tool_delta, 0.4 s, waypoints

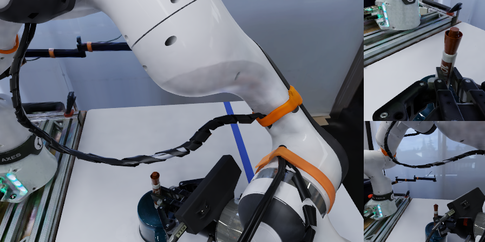R -44 501 313, -74 38 56, 60 -1 80, 17. Camera 650, 0 68 73, 100 0 0

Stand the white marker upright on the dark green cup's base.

R496499500499499501540
